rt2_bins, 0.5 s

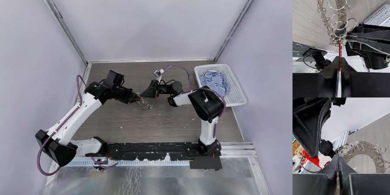R 276 53 211, -8 97 21, 73 21 -65, 2. L 236 76 237, 33 -48 -81, 77 -35 52, 3. Camera -112 15 856, 49 2 -87, 0 -100 -3

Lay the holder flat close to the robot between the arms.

0 127 128 128 128 128 128 255 128 128 128 128 128 128 255
